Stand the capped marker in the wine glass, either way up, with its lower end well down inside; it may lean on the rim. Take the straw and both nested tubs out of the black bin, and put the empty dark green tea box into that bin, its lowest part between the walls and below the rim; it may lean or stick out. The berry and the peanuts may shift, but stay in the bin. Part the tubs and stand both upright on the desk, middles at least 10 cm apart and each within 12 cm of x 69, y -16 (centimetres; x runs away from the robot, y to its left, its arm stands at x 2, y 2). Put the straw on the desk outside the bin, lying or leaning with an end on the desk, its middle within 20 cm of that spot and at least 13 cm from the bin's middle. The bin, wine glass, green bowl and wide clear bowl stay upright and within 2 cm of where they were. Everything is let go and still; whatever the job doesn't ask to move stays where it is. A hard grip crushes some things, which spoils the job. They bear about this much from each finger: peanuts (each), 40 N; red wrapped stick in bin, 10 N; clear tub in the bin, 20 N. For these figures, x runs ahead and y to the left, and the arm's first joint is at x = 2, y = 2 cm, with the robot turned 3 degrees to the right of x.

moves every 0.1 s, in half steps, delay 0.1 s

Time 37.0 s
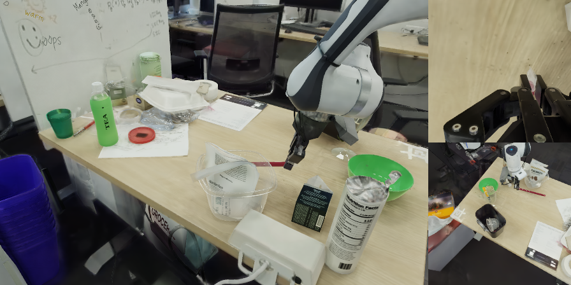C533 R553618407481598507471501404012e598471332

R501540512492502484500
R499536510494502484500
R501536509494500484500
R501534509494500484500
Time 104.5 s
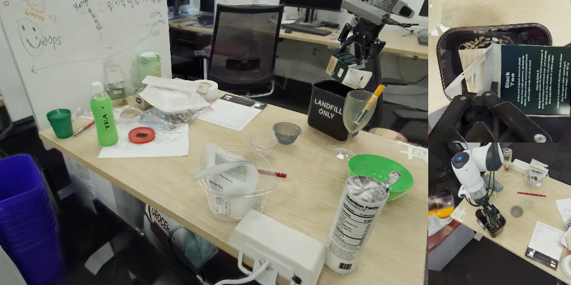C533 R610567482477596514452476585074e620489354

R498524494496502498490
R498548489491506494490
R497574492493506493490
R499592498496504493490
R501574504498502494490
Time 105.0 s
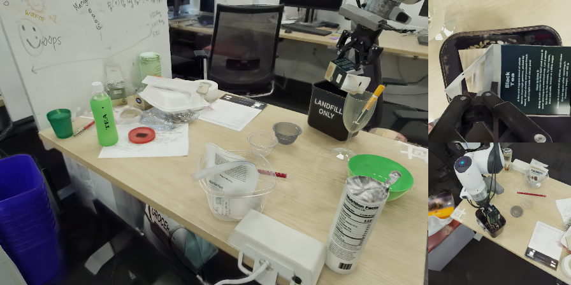C533 R609575479478597509454481587074e620492354

R502576513
R501578519
R500562522506502498490
R497570521507502500490
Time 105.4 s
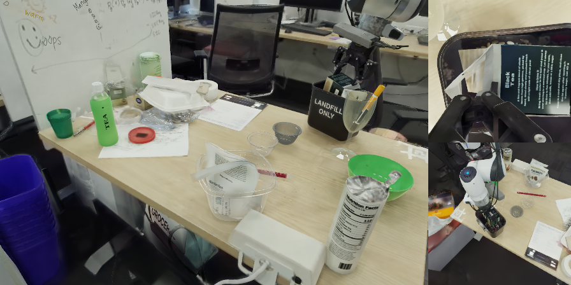C533 R610587479481598507453484587074e619497356

R496574522507502503490
R495562521507502503490
R495562521507500503490
R497556521508500504490
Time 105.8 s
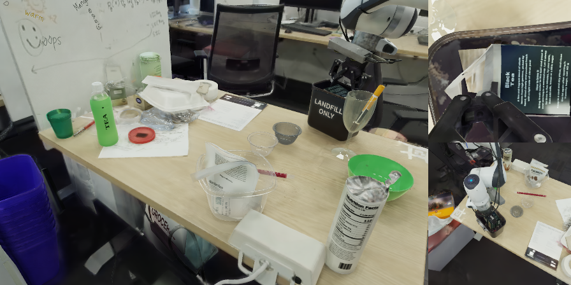C533 R610596479482598507453485587074e618502357

R498550523508500504490
R498540523508500504490
R500534522508500504490
R497526521508500504490
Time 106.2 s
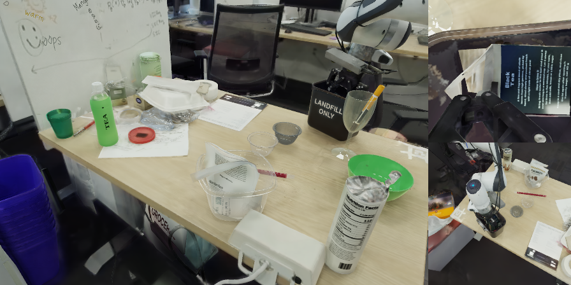C533 R609604479482598507453485587074e619507358

R497522521506500506490
R498520518506500506490
R499520520506502506490
R500522517506502506490
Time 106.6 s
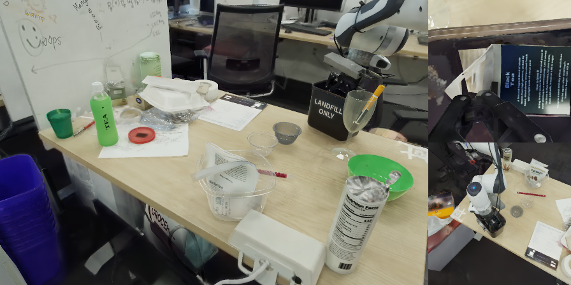C533 R609607480482598508453485587074e619510359

R498520518508502504490
R498514518508502504490
R498508518508502504490
R498502516506502506490
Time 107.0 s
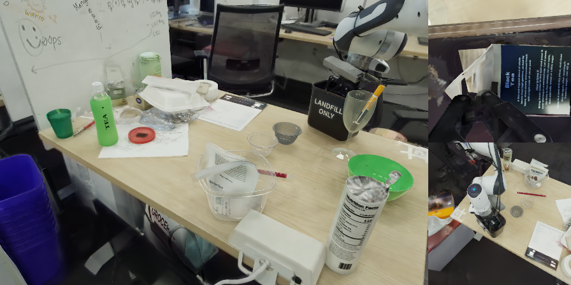C533 R609610480482598508453484587074e619512359

R498500516506502506490
R498500516505502504490
R500500514505500504490
R502502513
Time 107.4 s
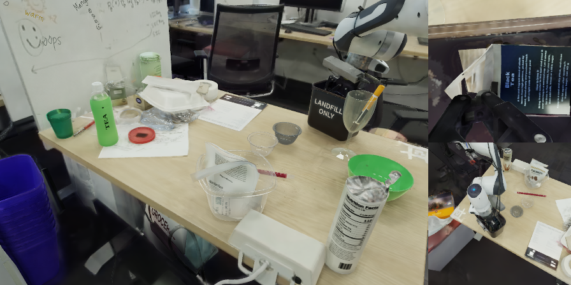C533 R609610480481598509454483587074e620512359

R501502509
R501502504
hold
hold
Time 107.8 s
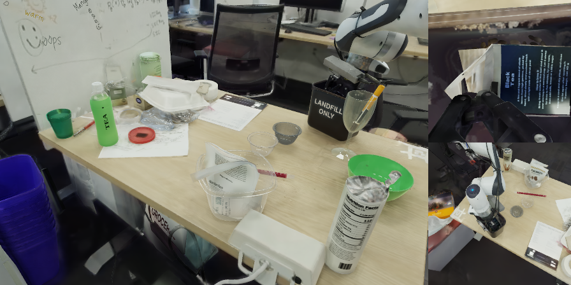C533 R609610482480597510455481587074e621513360

hold
hold
hold
R503500498
R503500498499500498514
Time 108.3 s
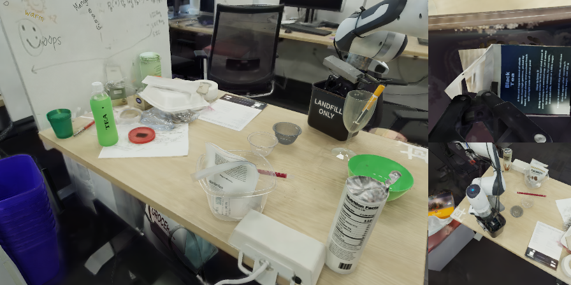C533 R609610482479597510454481587074e621513360

R503500498499500498510
R503500498499500498510
hold
hold
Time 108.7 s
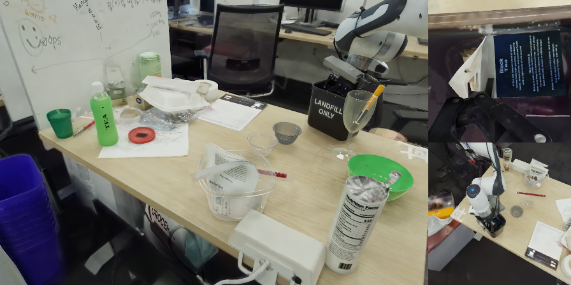C533 R609610482480597510454481587083e621513360

hold
hold
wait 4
R507474496
R512448492
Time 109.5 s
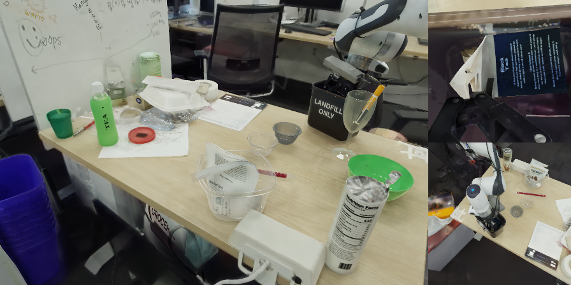C533 R609610482480597510454481587083e621512360

R514416488
R514392481
R513372469
R513360462
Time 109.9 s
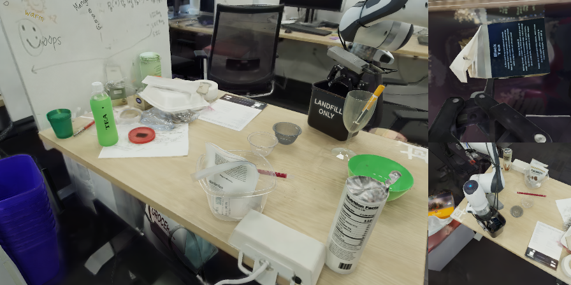C533 R612600484481597513454480586083e621508359

R511356456495500503500
R511356452495500503500
R515362439495500503500
R517368428492498503500
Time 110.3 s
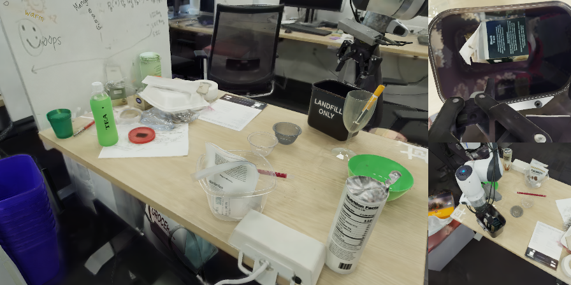C533 R615579483481597514454479587083e621495356

R520374414492498503507
R520378405493498504507
R512416417495498503506
R501454434494496506500
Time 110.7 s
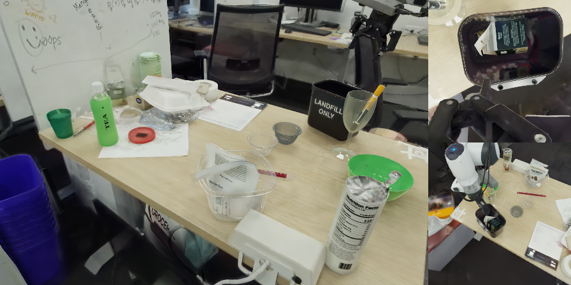C533 R620557476482598513455480587090e621481349

R493486450496496505500
R492506462495496503500
R493508471
R493502478
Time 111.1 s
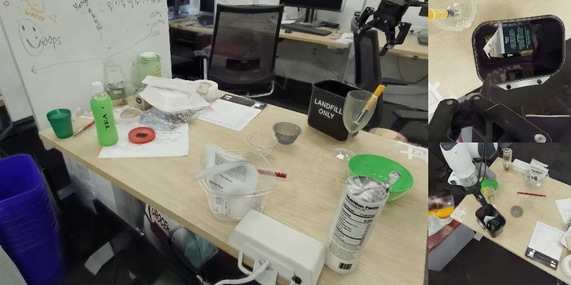C533 R619556472481598511455481587090e620475346

R495496482
R498492489
R501494494
hold
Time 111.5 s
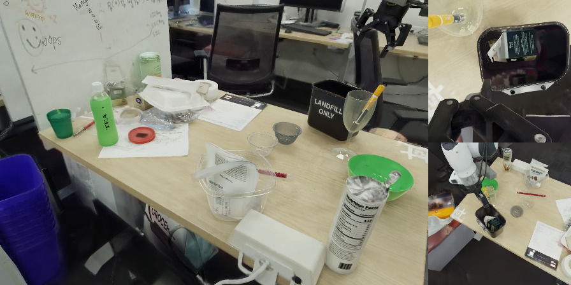C533 R618556470480597510454482587090e620473345

R502502503
R502504506
R500504507
R500502507
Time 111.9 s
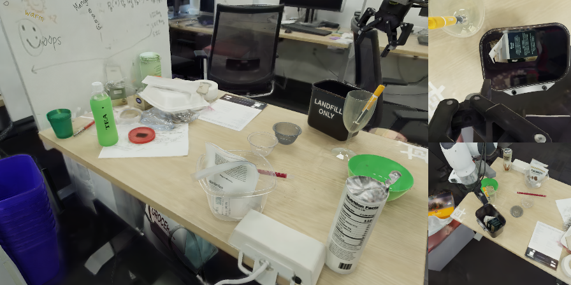C533 R619555469480597510454482587090e620473344

R500502507
R501502504
R501504504
R501504504
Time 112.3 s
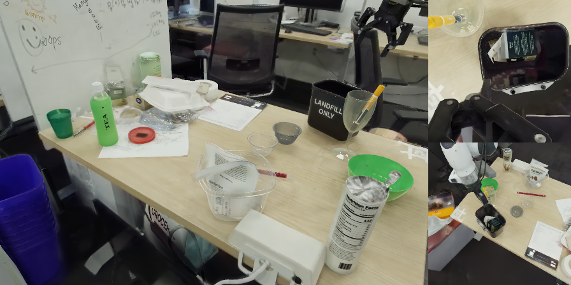C533 R619555470480597510454481587090e620473344

R501504504
R501504504
R501504504
R501502504
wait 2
R499498503
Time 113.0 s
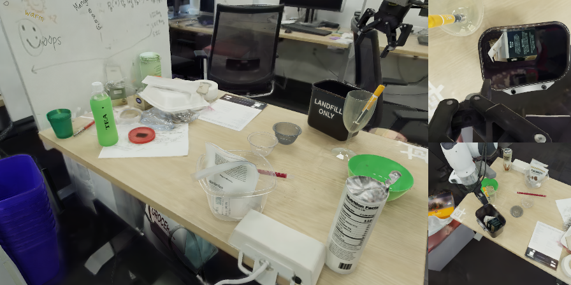C533 R619556470480597510454481587090e620473344

R499498503
hold
hold
hold
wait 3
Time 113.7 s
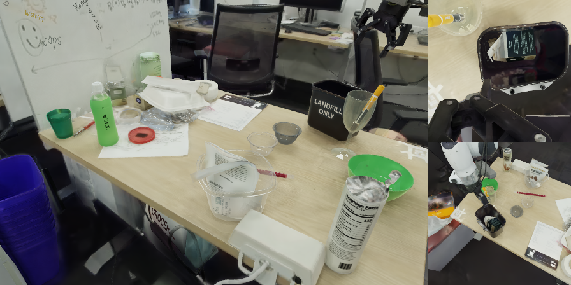C533 R618556470480597511454481587090e620473345

hold
hold
hold
hold
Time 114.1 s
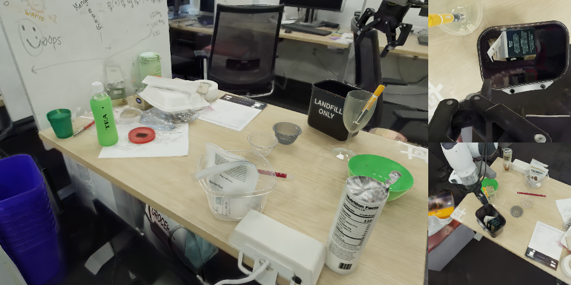C533 R619556470480597511454481587090e620473345

done
